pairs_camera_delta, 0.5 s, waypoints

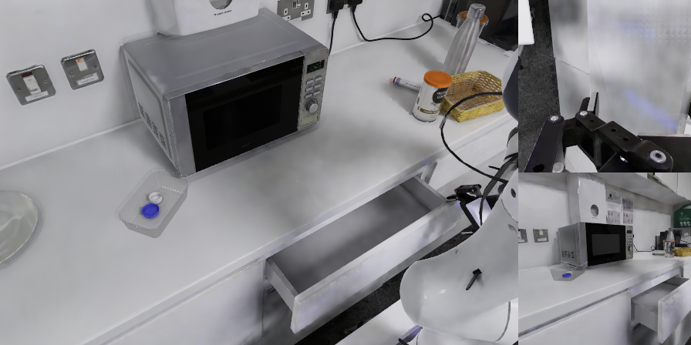R 520 114 1057, -33 20 92, -43 -90 4, 88. Camera 741, 0 -70 -71

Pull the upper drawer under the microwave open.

position x=+32 y=+38 z=-32 rotation rx=-9.3 ry=+4.5 rz=-4.2
